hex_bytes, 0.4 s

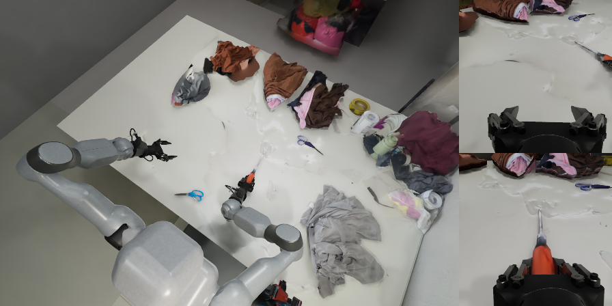R 132 1349 489, 39 52 76, 89 0 -46, 34. L -304 1147 571, 65 67 35, 47 0 -88, 88. Camera 1367, 0 90 43, 100 0 0

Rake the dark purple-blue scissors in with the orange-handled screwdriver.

BB78F277B85F7B05E4FFF800800800800800800001
